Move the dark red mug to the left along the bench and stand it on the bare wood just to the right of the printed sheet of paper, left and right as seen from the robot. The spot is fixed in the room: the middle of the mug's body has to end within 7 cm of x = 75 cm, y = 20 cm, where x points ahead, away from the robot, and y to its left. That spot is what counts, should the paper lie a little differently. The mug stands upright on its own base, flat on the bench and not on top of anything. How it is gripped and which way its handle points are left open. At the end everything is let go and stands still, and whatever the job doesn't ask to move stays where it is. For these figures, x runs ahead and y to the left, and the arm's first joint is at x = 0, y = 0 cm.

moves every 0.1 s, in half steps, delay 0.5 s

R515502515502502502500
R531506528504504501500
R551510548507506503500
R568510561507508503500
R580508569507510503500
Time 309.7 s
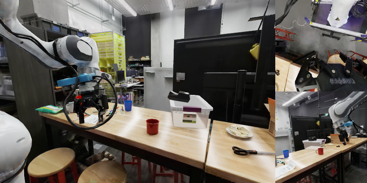C511 R457558374509594466407520531088e404458293

R585508574505510503500
R589508575505510503500
R587510576507510503500
R589510575507510505500
R589510575509510504500
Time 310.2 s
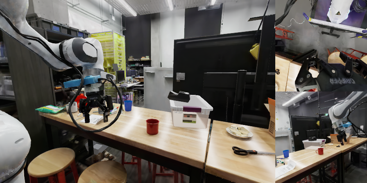C511 R463560380507596471408517536088e408456298

R587508576509510504500
R584510578511510506491
R582510579511510506491
R578510580512512508493
R579510582514512509494
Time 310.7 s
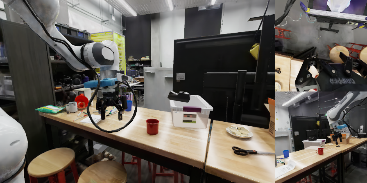C511 R477562393503597477411513543088e417453312

R579510584514512509494
R580512581514512509494
R580512581514512509494
R581512583514510507494
R580512581516510507495
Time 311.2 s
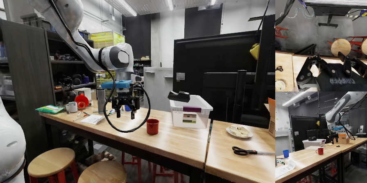C511 R490564405500599484414508551079e427454324

R581512583516510507494
R582512581514510507494
R582512581514510507495
R583514583514508507494
R583516585514508507494
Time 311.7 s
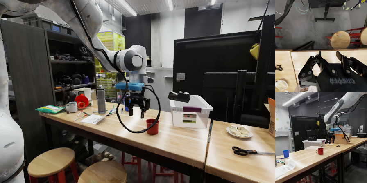C511 R504567417496600492418501558066e437457334

R583518583513508505495
R583522583511508506494
R583524583511506506494
R578524580509506506495
R560518563507502505500
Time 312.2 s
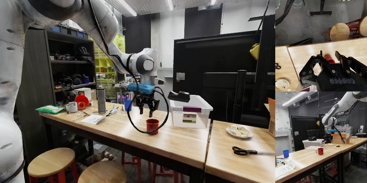C511 R516570430493600501423494563054e446463344

R550518555505500505500
R541516547503500505500
R535512542503500505500
R530512535
R524508528
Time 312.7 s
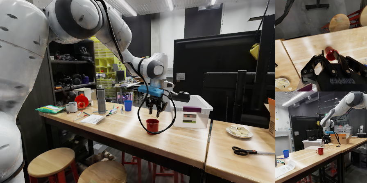C511 R529575442492599507427490567048e456471353

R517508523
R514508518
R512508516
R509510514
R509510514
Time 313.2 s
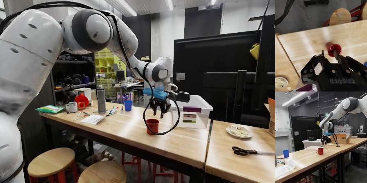C511 R534579448492599508427489567048e461478358

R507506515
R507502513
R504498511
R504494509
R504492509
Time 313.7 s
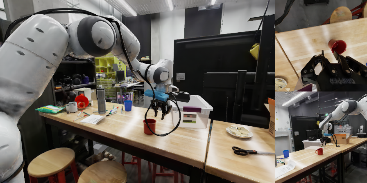C511 R536581449492599508427489567048e462481360

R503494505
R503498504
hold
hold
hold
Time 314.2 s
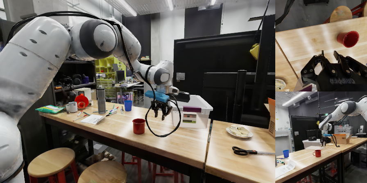C511 R536582450491599508427488567048e463482361

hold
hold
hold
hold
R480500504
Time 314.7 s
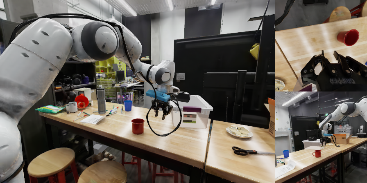C511 R537582451490599509427487567048e464483361

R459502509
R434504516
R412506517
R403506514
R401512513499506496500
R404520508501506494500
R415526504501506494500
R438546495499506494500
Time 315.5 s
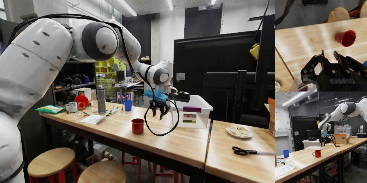C511 R531583455488599509426485565048e462483362

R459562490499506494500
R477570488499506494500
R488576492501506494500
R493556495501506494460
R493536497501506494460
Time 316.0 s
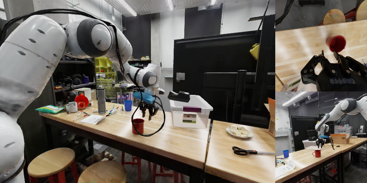C511 R515588460487599509425485565048e458480363

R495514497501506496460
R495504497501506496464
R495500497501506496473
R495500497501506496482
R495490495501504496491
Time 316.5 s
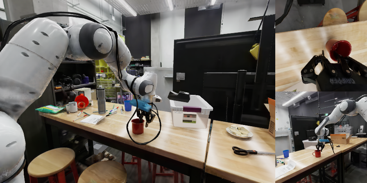C511 R512599459488599508426485565037e458482365

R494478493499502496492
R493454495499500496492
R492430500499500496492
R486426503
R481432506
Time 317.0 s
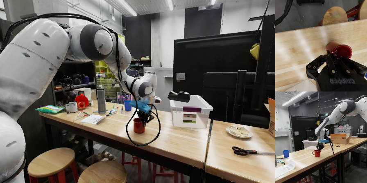C511 R512600460489599509427485567008e458482365

R484452499
R491472494494500499492
R498484488494500499492
R503490487494500499492
R503490487494498499492
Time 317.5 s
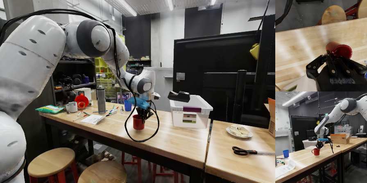C511 R511592462490599511427485567008e456480364

R503488487494498499492
R504488491
R505488495
R504490499
R502496502
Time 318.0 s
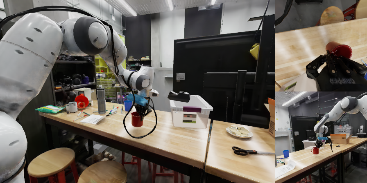C511 R509590463490599511427485567008e455478363

hold
R501502504
R503504504
R503504504
R502504502
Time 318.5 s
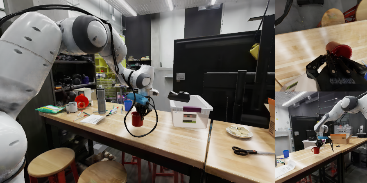C511 R509588461490599509427487567008e454478363

R502504502
R500504502
R501504504
R501504504
R501504504
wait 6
R487500515
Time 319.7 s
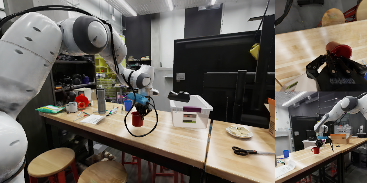C511 R509588462490599508427487567008e454478363

R472500532
R456500554
R445500569
R442502576
R445502577
R447504577
R451504576
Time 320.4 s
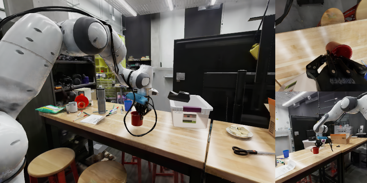C511 R507588465490599509427487567008e454479365

R451512578
R451518578
R453524575
R463536565
R472546553
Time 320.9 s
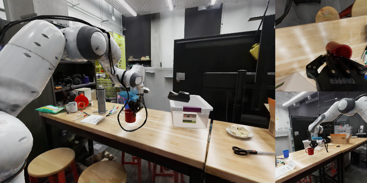C511 R494588479490599509426487566008e451484371

R487552535
R497552523
R503538516
R507522513
R507508513504502499538
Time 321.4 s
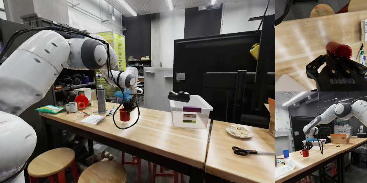C511 R484592491491599508426487566008e449491378

R505502513506502499538
R504502511504502499537
R504506507504500499528
R505490505504500499519
R507472503504500499511
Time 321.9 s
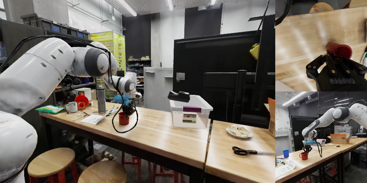C511 R484599493490599507426488567009e449496381

R509432496
R510392490
R508392480
R505404474
R501442475
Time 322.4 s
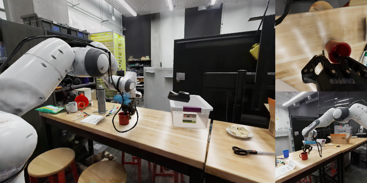C511 R484598494491599508427488567046e449496381

R497474478
R494494481495500503500
R494502483
R494500483
R498500488
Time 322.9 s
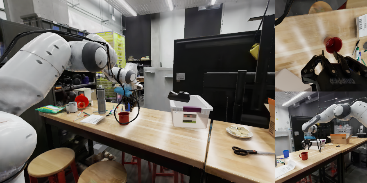C511 R487582495492599511427487567046e449491378

R498498490
R498498492
R497498495
R497496496
R497496496
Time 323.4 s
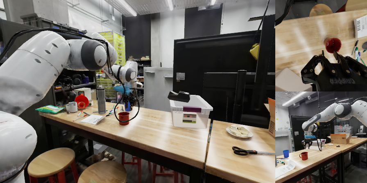C511 R486581493491599509427487567046e449490378

R497498496
R499498496
hold
hold
hold
hold
